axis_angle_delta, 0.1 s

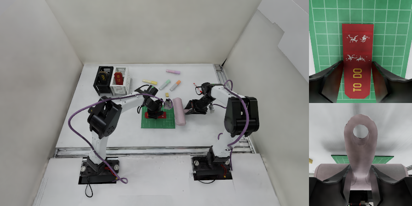R 305 -216 55, -1 34 -94, -100 -2 1, 29. L 311 -17 22, -4 -55 -83, -100 4 2, 49. Camera -110 19 852, 52 -3 -85, -4 -100 0

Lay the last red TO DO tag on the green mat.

right position: 0.0 0.0 0.0; gripper: 0.0
left position: 0.1 0.0 0.3; rotation: 0.38 0.90 -0.20 0.1; gripper: 6.8
